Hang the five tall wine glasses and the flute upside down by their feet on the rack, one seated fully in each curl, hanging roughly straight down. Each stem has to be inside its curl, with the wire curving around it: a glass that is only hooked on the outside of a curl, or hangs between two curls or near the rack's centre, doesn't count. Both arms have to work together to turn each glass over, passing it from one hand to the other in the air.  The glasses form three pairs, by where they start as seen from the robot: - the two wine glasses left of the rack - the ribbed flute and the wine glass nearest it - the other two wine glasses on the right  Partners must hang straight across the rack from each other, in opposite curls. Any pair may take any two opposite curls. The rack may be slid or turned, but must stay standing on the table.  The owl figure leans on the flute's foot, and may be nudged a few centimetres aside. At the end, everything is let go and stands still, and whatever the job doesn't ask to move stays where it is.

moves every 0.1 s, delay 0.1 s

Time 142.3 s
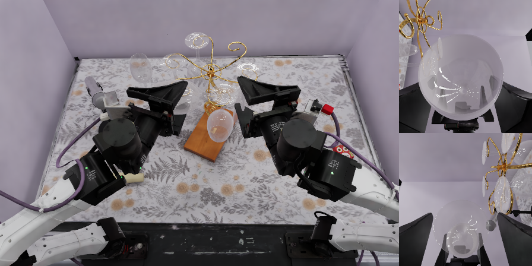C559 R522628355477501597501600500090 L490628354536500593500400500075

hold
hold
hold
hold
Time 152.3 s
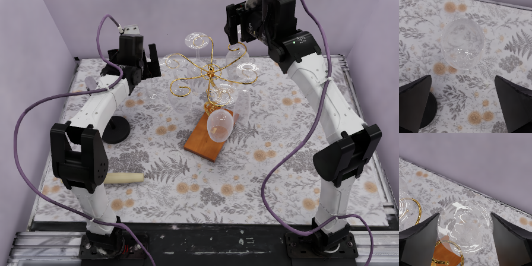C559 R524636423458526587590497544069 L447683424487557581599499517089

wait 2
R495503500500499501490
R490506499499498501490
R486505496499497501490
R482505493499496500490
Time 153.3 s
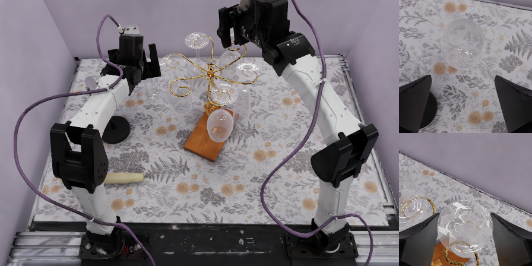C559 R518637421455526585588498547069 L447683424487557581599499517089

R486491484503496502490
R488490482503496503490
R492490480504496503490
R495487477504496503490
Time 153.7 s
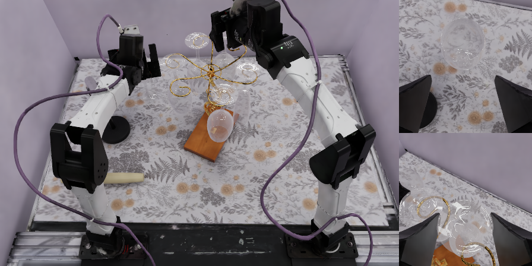C559 R512639418451527583586498551069 L447683424487557581599499517089

R499482475505497504490
R501478476506497505490
R502480479505497505490
R503485483504498504490
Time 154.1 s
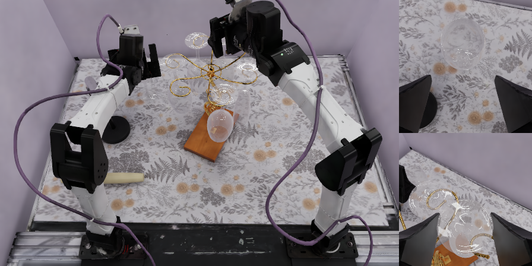C559 R512638413450525583585499552069 L447683424487557581599499517089

R503491486502498503490
R504497487
R504500486500498501490
R505498486
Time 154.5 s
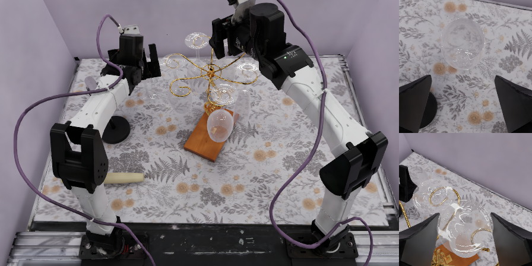C559 R513638412449525583585500552069 L447683424487557581599499517089

R504494487
R503490489502498502490
R502489490503498502490
R502489491503498502490
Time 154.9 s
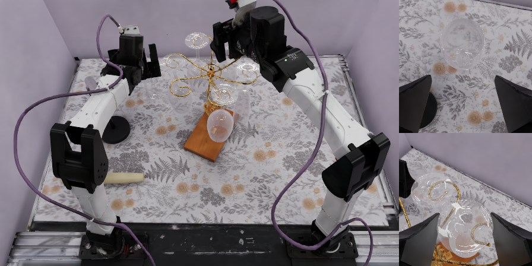C559 R514639411450525583585500552069 L447683424487557581599499517089

R502490491502498502490
R502490492502498502490
R501492494
R499497497
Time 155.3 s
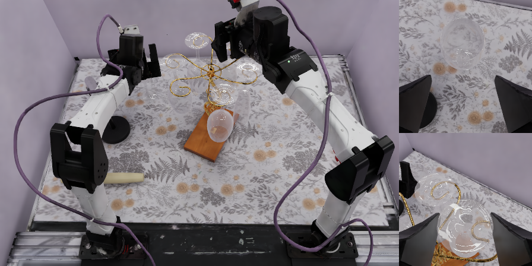C559 R514636408448522583585500553069 L447683424487557581599499517089

R498504500
R498507502
R499507502
R499506502
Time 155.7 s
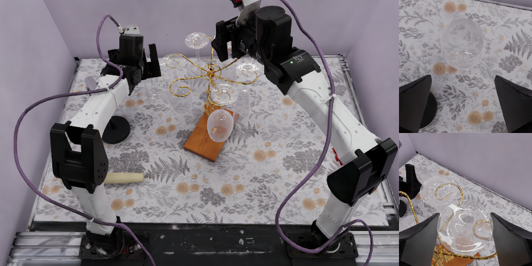C559 R514635408447521582584500554069 L447683424487557581599499517089

R499506502
R499505502
R499505502
R499505502
R500505502
R500505502
R500505502
R499505502
R499504501
R500502501
hold
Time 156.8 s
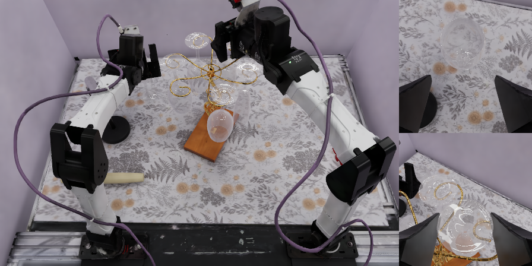C559 R514636408448522582584500554069 L447683424487557581599499517089

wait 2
R506493495503501502490
R512487492506502505490
R517489489506503505490
R521482486507503505490
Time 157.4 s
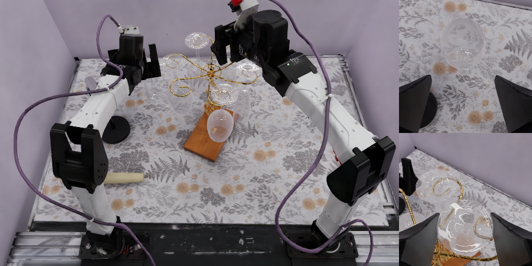C559 R514641408448525582584501554069 L447683424487557581599499517089

R524471488509503505490 L501499501
R526472490509504504490 L501498502501501500500
R525479495506504503490 L499503510
R524487498504504501490 L496508518503501500500
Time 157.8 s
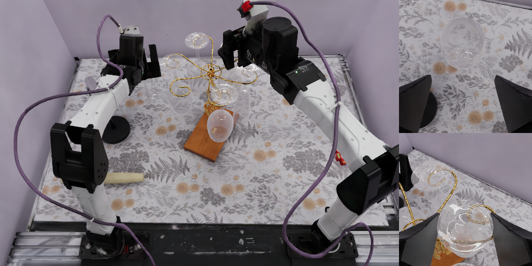C559 R520640405450522584586501551069 L448683424487557581599499516089

R521490504503504501490 L495514526
R519492507502504501490 L495514531504500500500
R517491507502504501490 L492509534505499500500
R515491507501504500490 L491503535506499499500
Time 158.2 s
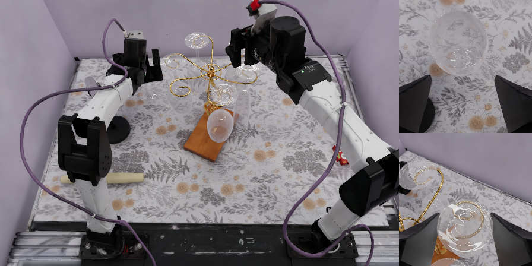C559 R525640407453522586588501548069 L448693428487561578599501515089

R511492508501503500490 L492497533507499499500
R509492509 L493495530506500499500
R508492511500503500490 L494491522506500500500
R507491512 L496488515506500500500
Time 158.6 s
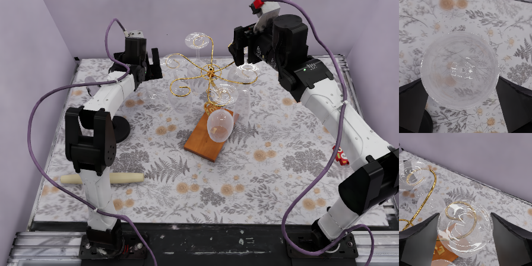C559 R527641409454523586589501546069 L446698435487561578599500516089

R504490511 L496486510506499500500
R502489510501502499490 L497485509506499499500
R497489508501500499490 L497485509506499499500
R493488507 L497485509506499499500
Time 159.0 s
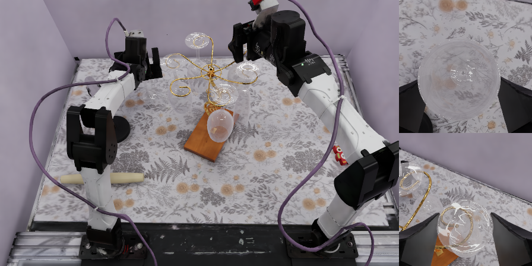C559 R526641412455525586589502546069 L446698435487561578599501516089

R491489505501499499490 L497485509506499499471
R491490504 L497485508506499499471
R490488503502499500490 L497487507505499500479
R489487501503498500490 L498489506504500500487
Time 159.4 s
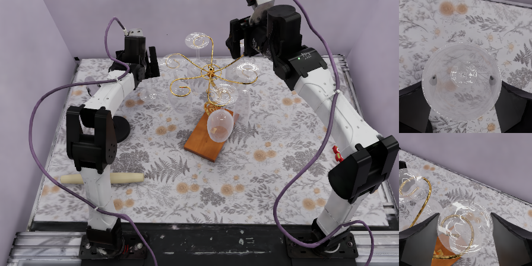C559 R524641414455526585589502546069 L445697437487560579599500517075

R489488500504498501490 L499492503502500500487
R489489499504498501490 L499496499500500500487
R490485495506498502490 L499493496498500501490
R490480492507498502490 L499488493496500501490
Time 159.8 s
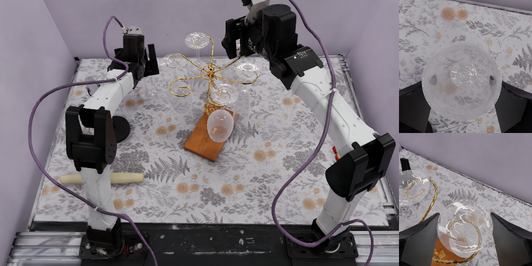C559 R522641414453526584588502548069 L445695438487558580599499517075

R496483495507500502490 L500481495497500501490
R503486498507501502490 L500481495498500501490
R508489501506502502490 L499488494
R509489500506502502490 L499499492496500501490
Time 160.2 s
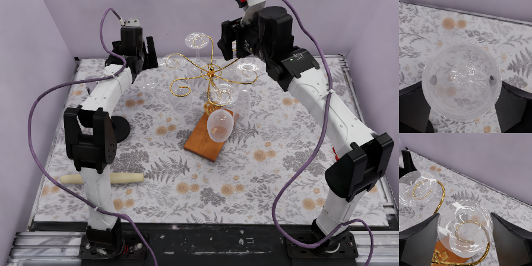C559 R519642413452526584587502549069 L445687439487555582599498517075

R506486498506501502490 L499502492496500501490
R506486497506501502490 L499504493496500501490
R505489497504501501490 L500504493497500501490
R505492497504501500490 L500503494
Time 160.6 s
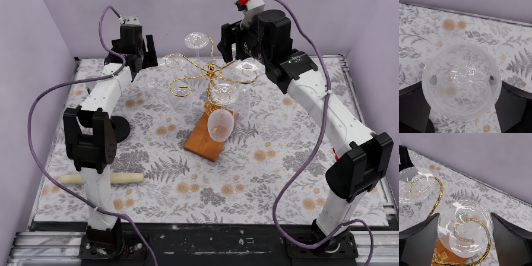C559 R519643414452525584587502549069 L445687439487556582599498517075

R504494497503501500490 L500502495
R504495497 L500503495
R505495497 L500502495
R505495497 L500503494
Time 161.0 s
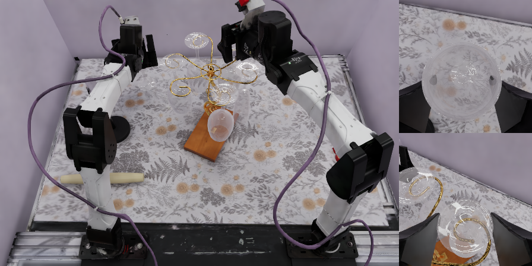C559 R519643414452524584587501549069 L445686439487556582599498517075

R505495497 L500504494
R504495497 L500504494
R504494497 L500504494
R504495497 L500503495
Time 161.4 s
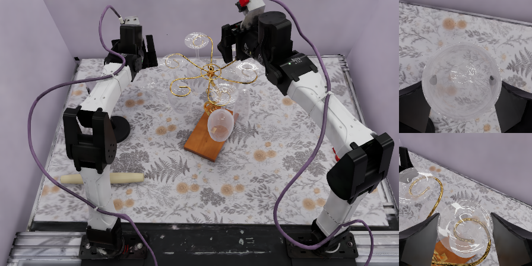C559 R519643414452524584587501549069 L445687439487556582599499517075

R504495497 L500501497
R504495497
R503495498
R502495499 L500498500
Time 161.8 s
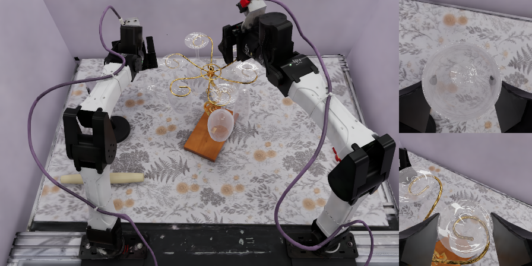C559 R520643413452523585587501549069 L445688438487558580599499517075

R501495499 L500498500
R501496499 L500498500
R500497500 L500498500
R500497500 L500498500
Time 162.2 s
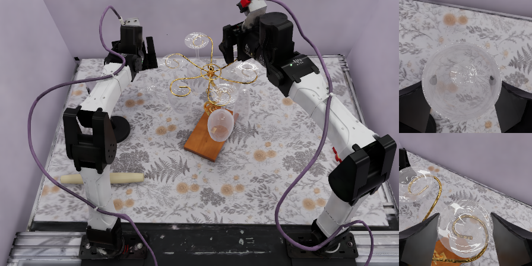C559 R520643413453523585587501549069 L445688438486558580599500517075

R500497500 L500498500
R500497500 L500498500
R500497500 L499498500
R499497500
R500497500 L500498500
R500497500
R500497500
R500497500
R500497500
R499497500
R499497500
R499497500500500500514 L501491494502499495490
R500498500500500500514 L502484487502498490490
R500501500499500500512 L502473478503496485490
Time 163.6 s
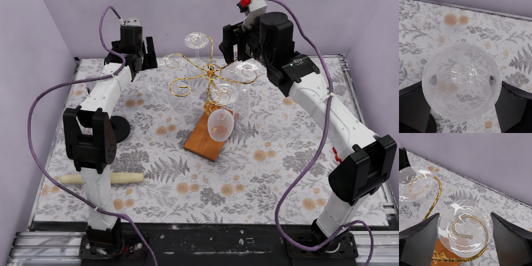C559 R520641413453522585587500549080 L445687437486558580598499517075

R501510499496500499500 L502463473505496482490
R501515499495500498500 L500467473503496482490
R501511497494500498500 L497470471501496482490
R502505495493501499500 L498476472499496482490
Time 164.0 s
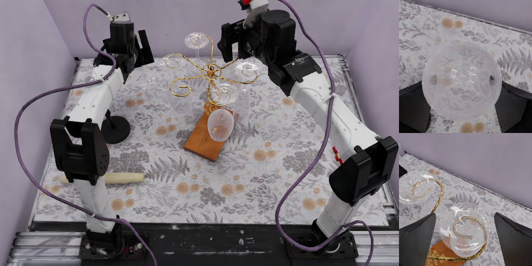C559 R520640412453522585587500549081 L444672430490552585597484520075

R503500494492501499500 L499484471497496482490
R505491491492503505509 L500478468497496480490
R507489488490505510509 L500469465499496478490
R509495485488507514507 L501464467500496478490
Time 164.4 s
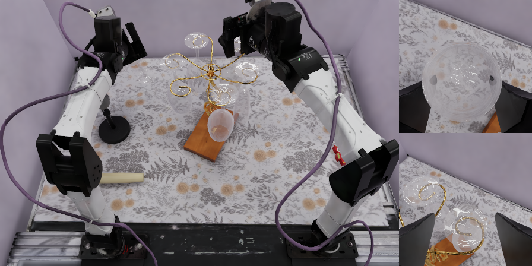C559 R521632410452521585588504548089 L443661422494550586592470524075

R512495482488508516500 L502462470501496478490
R514496482489509516500 L504465476501497480490
R515498481489509517500 L506465480501498480490
R515506481488509517500 L506464482501498480490
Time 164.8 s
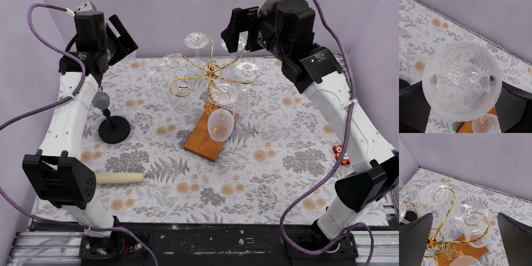C559 R524623403454515587588519543089 L442648414497546589585455526075

R514516483486509516500 L506463482502499481490
R512520484486509516500 L507460482503499481490
R510520484486508516500 L509459482504500481490
R509520484487508516500 L510458483504501481490
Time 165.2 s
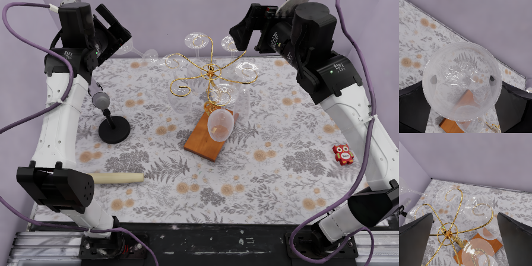C559 R529619394457512590586536536089 L443635410501541591577442526075

R509519482487507517500 L513459482505502481490
R508520482488507517500 L515460481505503481490
R509520482488507517500 L517461479505504481490
R504522491489506512500 L514472485503504485490
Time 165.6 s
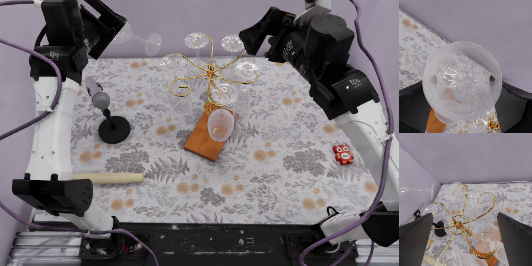C559 R534616386461510592581551529089 L445622405506533594568430520075

R503522490490505512500 L518475483503506485490
R502525488489505513500 L522478479503507484490
R504529485488506513500 L525477476504508483490
R506525481489507515500 L530479470505510482490
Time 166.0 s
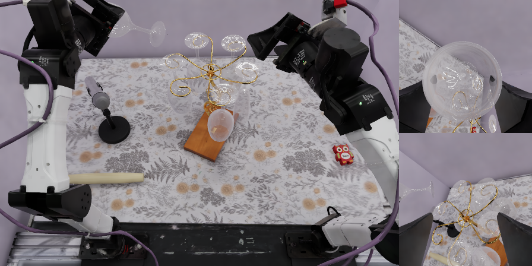C559 R537616379464508593574562524089 L448613398512526596560421514075

R508522479489508516500 L535485468506512482490
R508526481488508516500 L537490472505513482490
R509529482488509517500 L538491475507513481490
R509533482487509517500 L538489477509512480490
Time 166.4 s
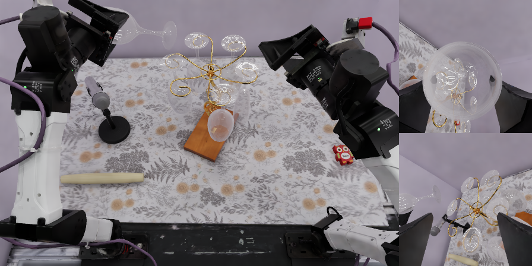C559 R541613369467503594565574520089 L454609387521519596551414505075

R506536487486509514500 L534492481508511481490
R505533487487509515500 L534494479507511480490
R503534488487510516500 L533497479505510480490
R501538491487509513500 L531503483503509482490
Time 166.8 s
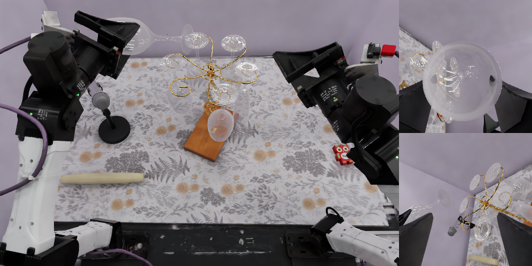C559 R544613359472499596550585515089 L463608377532508595538408495075

R498538492487509514500 L532508482500510481490
R496536493488509514500 L530510484499509481490
R493537496488509512500 L528513486498508482490
R491536496489509512500 L530514485497508482490
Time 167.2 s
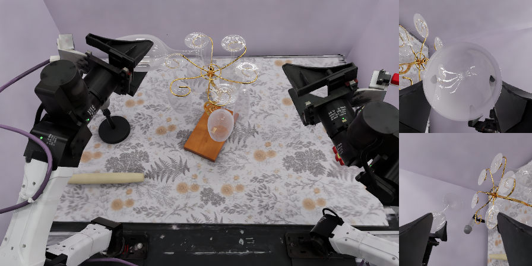C559 R546614349475497597530595510089 L473612366543501590521403490075

R488536498490510513500 L531515485496508482490
R486536498491509512500 L530515486495508482490
R484532497492509514500 L531519486494508484490
R484527497494509515500 L529520487494508486490
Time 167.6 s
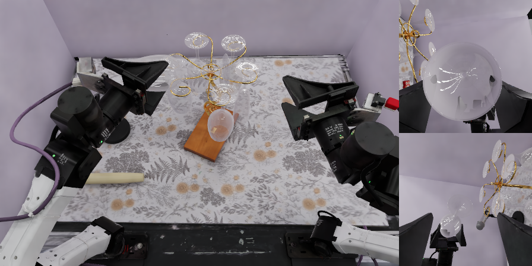C559 R544617345478499598515599505089 L482618357552497586507401492075

R483526497495509514500 L528520488494508488490
R478526497496506511500 L524519492494507491490
R476523497497504509500 L520515496495505494490
R474522496497502506500 L517514498496505496490
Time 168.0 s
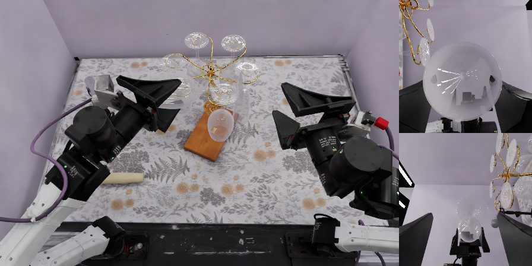C559 R541618341481497598499600503089 L488623352558497582500400496075

R475523498498501503500 L515512500496504498490
R475527499497500497500 L512510503496503499490
R474531501497500493500 L511508505497502499490
R474532500497498490500 L509508506497502499490
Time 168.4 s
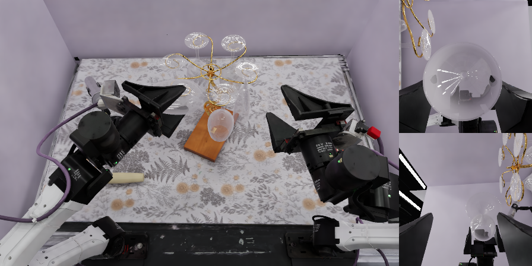C559 R539617339481494598487599503089 L490625350560497580499400497075

R472534500497498488500 L509509506497502500490
R472536500497497487500 L510509505497502500490
R471537499497497487500 L510509505497502500490
R472537500497497487500 L510509505497502501490
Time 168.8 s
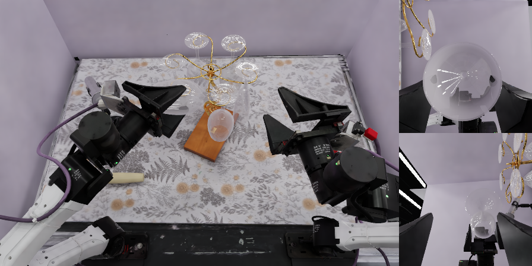C559 R537618339480495598487599503089 L490625350560497580499400497075

R474535501497498487500 L509509506497502501490
R476532502498498488500 L509509506497502500490
R477532502498499488500 L509509506497502500490
R478531502498499488500 L509509506497502500490
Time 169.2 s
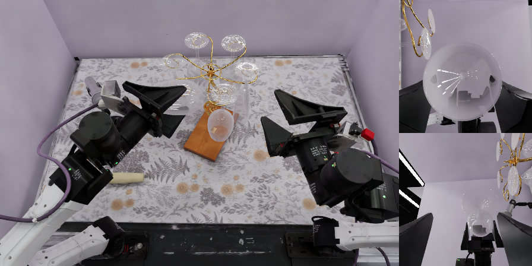C559 R536619338479495598488599502089 L490625350560497580499400497075

R479531502498499488500 L509509505497502500490
R481528501498499489500 L507506504
R487519501498499492500 L505504502
R495509500499499496500 L503502500
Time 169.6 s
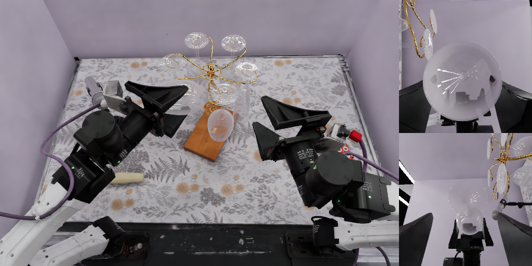C559 R530627339478499597498600501089 L492627351560499580499400499075

L501499498
R503498499 L500497497
R503498500 L499496497
R502499500 L499497498
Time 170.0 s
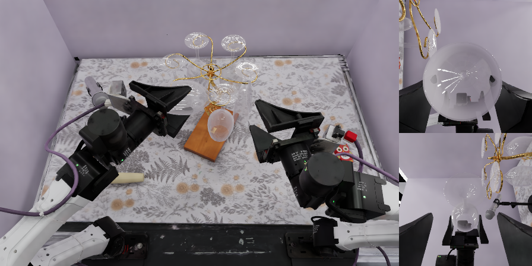C559 R530628339478500597500600500089 L493628352561500579499400500075

L499497498
L499497498
L499498499
hold
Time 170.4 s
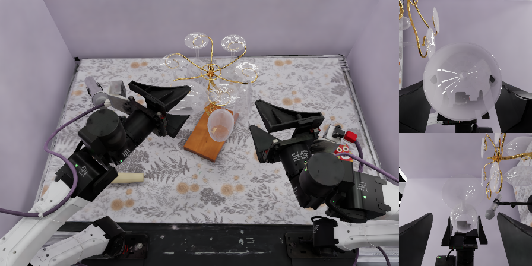C559 R530628339477500597500600500089 L492628351561499579499400500075

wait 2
R491495507501497502500
R482490514501494503500
R483490513501494504500
R484489516501495504500
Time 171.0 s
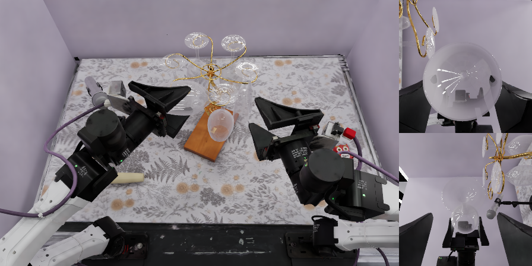C559 R529628341476500597499600500089 L492627351561499579499400500075

R486487515502496504500
R491483518502498505500
R495480514503499506500
R498480510503500506500
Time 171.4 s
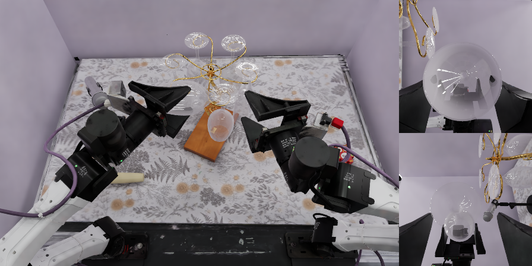C559 R525630348475502597501600499089 L492628351561499579499400500075

R501482509503501505500
R504483510502502504500
R505484511502503504500
R505486511502504503500
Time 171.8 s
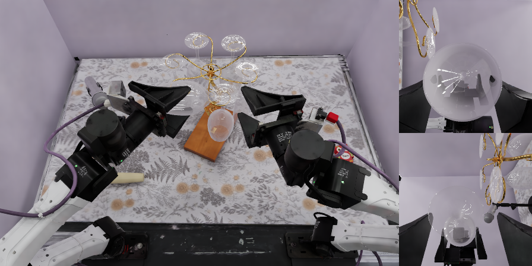C559 R524630350475502597501600499089 L492628351561499579499400500075

R505486509502504503500
R505487509502504503500
R504486507502503503500
R504486505502502503500
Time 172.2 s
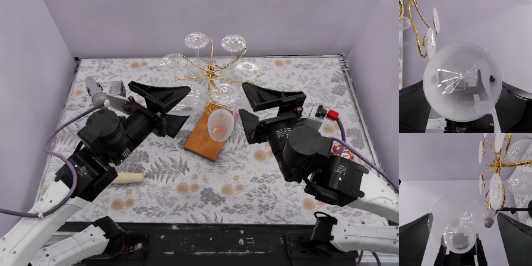C559 R525630352477502597501600498090 L492628351561499579499400500075

R503486503502502503500
R503485502502502503500
R503486502502502503500
R502486502502501503500
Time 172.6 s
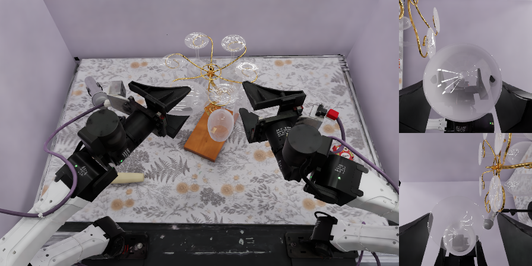C559 R525630353477502597501600498090 L492628351561499579499400500075

R503487501502501503500
R503491501502501502500
R502494501
R501497501
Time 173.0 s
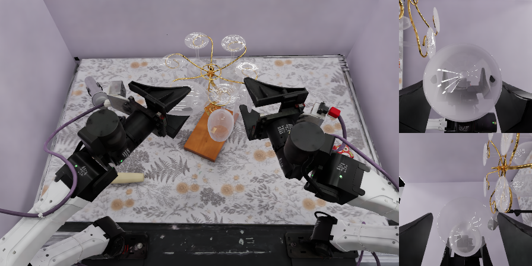C559 R525627353478500598499600500090 L492628351561499579499400500075

R501498500
hold
hold
hold
